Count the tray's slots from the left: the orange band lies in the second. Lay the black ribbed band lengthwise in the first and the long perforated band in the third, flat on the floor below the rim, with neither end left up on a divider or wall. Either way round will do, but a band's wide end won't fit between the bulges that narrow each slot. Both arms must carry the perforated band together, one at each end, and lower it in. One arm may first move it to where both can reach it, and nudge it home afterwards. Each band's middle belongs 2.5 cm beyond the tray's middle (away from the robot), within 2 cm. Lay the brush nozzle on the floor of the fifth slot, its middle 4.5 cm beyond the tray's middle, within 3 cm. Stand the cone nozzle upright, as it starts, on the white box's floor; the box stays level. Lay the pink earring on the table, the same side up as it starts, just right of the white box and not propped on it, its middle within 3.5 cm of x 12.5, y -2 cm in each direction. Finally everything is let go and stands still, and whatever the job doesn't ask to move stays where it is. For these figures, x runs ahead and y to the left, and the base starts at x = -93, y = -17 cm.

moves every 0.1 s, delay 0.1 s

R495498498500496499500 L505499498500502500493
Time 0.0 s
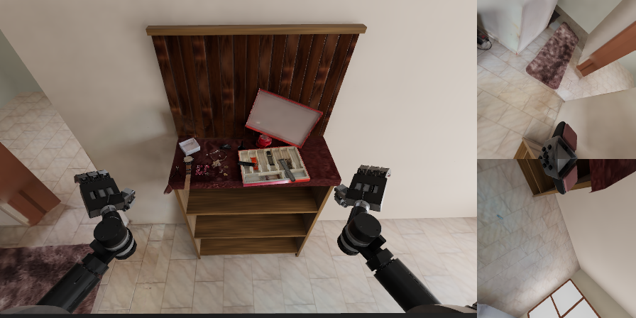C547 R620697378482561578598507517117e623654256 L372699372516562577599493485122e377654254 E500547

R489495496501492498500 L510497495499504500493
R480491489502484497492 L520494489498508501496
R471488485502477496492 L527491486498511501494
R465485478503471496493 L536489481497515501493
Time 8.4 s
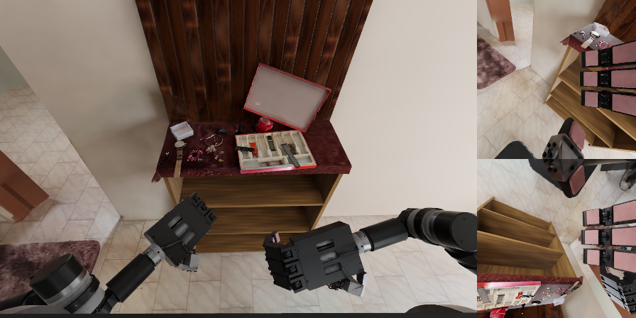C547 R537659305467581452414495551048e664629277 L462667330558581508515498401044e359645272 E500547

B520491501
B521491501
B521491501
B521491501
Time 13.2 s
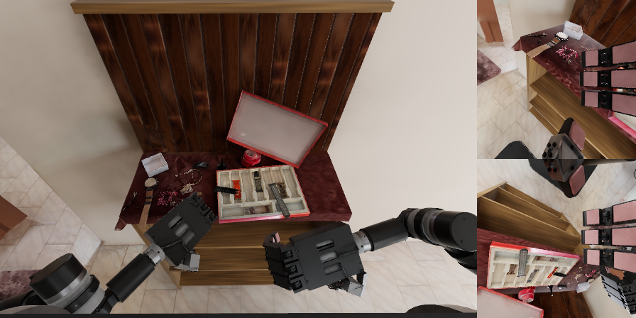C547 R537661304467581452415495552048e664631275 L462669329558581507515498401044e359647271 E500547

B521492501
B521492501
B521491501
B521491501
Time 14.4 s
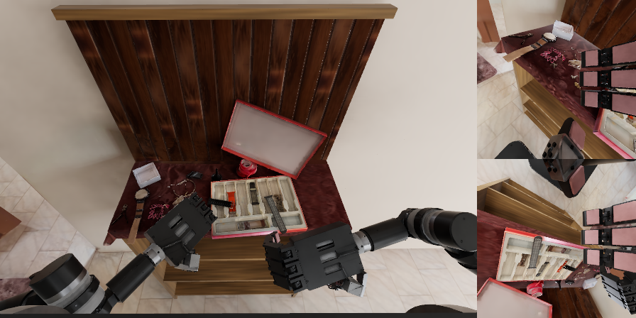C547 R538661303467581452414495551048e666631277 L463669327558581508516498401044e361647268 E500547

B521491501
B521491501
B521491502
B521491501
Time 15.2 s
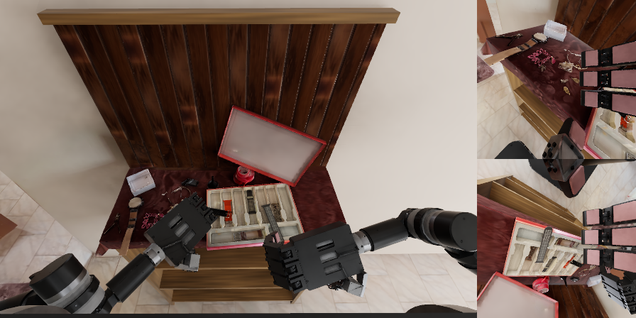C546 R540660306468581452414495550048e668630279 L466668329558581508517498401044e363646270 E500547

B521492501
B520492501
B520491501
B520491502
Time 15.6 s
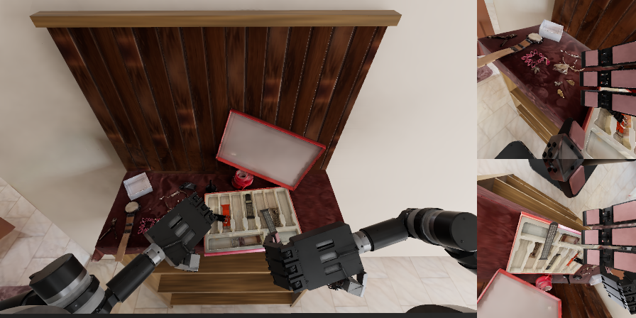C546 R533657309468581452414495550048e661627282 L458665332558581508517498401044e356643272 E500547

B521491502
B521491501
B521491501
B521491501
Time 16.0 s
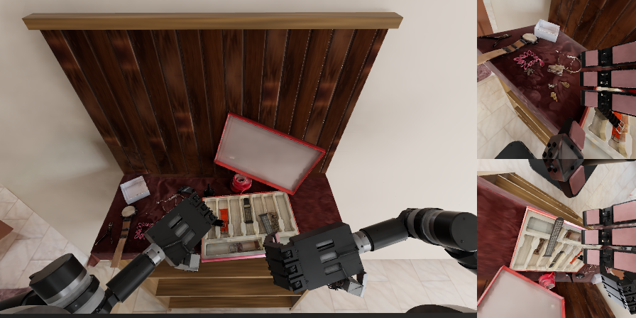C546 R538659310467581452414495551048e666629282 L464667334558581508516498401044e361645276 E500547

B521491501
B521492501
B521492501
B521492501
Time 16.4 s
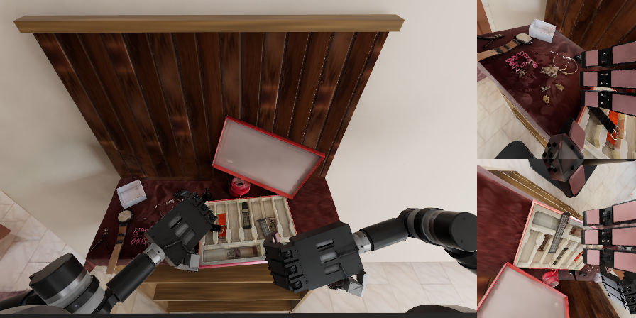C547 R536659304467581452415495552048e664629275 L462667329558581507515498401044e359645271 E500547

B521491501
B521491501
B520491501
B520491501
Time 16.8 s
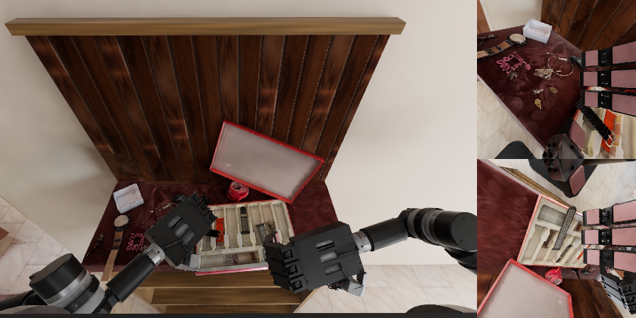C547 R535659302466581453415495552048e661630273 L460668328558581507514498401044e357646271 E500547

B520491501
B521491501
B516493501
B512495501
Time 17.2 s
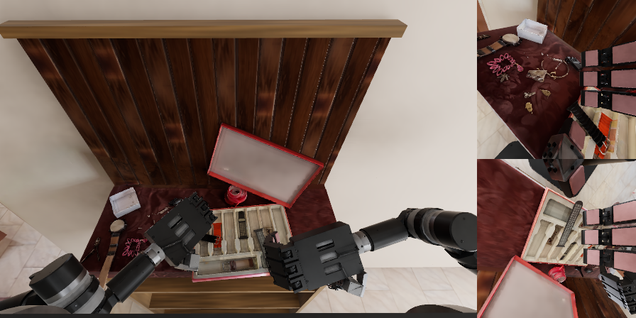C546 R540658305467581452415495552048e667628276 L465666330558581507515498401044e362644273 E500547

B507497501
hold
hold
hold
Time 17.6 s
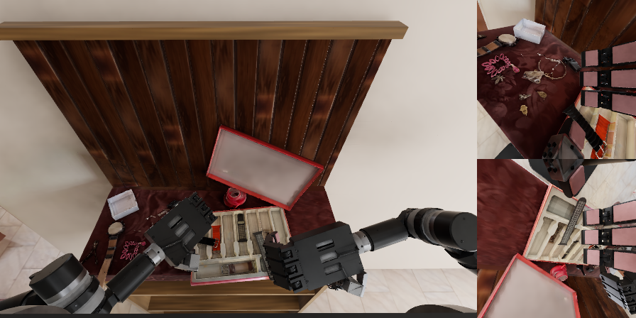C547 R539659303467581452414495551048e667629276 L465667327558581508516498401044e364646268 E500547

hold
L502501498498498500500
L505501497496495500500
L511502493493491501500
L516502490491487502500e554506514
L522502487488483503500e571502517
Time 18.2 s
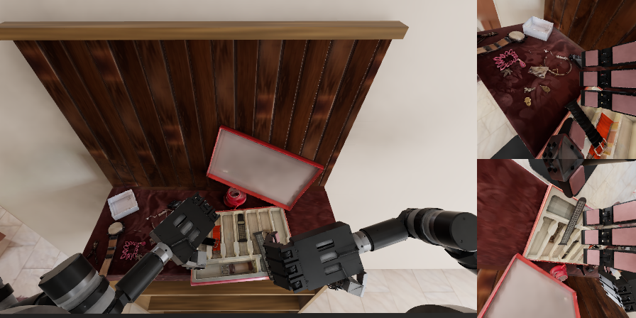C547 R539659303467581452414495551048e667629276 L468668324555583508531488406044e379648269 E500547

L524500487487481504500
L526500484485480502496
L526502484485480502500e572485510
L525503485486481503500e561477517
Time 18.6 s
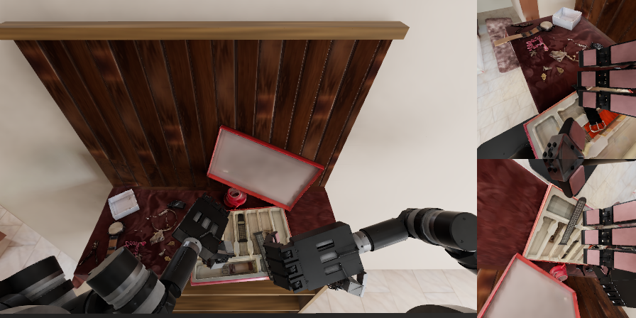C547 R539659303467581452414495551048e667629276 L477670318549587505559471424039e408646271 E500547

L522502489488483504500
L517507491491487502500
L512510493493491501500e522486508
L506512496496495501500e508489513
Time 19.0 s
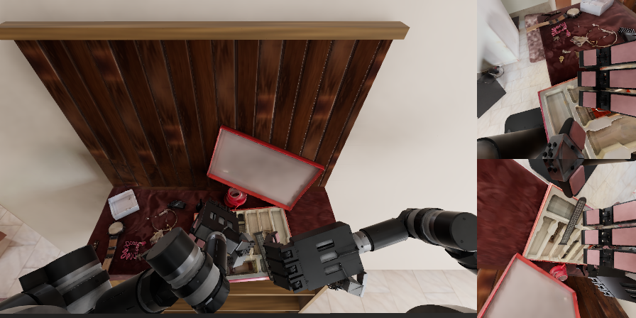C547 R539659303467581452414495551048e667629276 L484672314545589502573464441039e425640274 E500547

L502510501
L500508504
L500506506
L499504508
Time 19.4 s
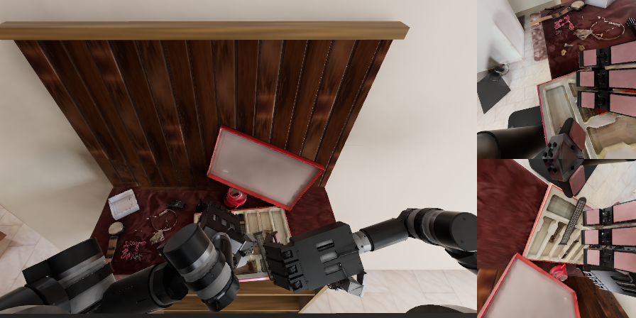C547 R539659303467581452414495551048e667629276 L485676315545590501574464444039e426637278 E500547

L499502511e498494513
L499500511e498492515
L498498511
L498494507
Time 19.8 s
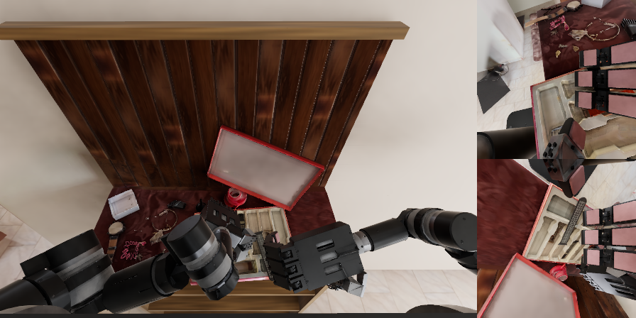C547 R539659303467581452414495551048e667629276 L485676320545589501574464444039e425636281 E500547

L499491504
L497489504503505499500
L494489504506509499500
L489494507509513498500e466504514
